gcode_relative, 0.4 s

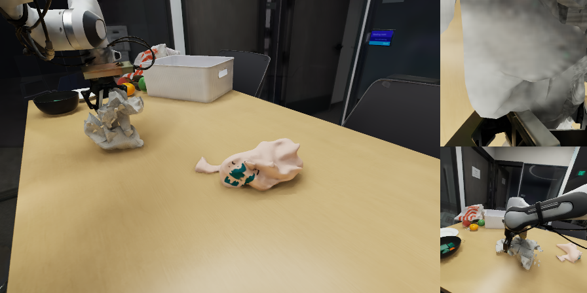R 586 466 56, 0 1 -100, -94 35 1, 54. Camera 163 -325 344, 70 54 -46, 59 -81 -3

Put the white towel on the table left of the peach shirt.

G91 G1 X-0.3 Y0.3 Z-0.8 A0.2 B-0.1 C-0.1 S88.4
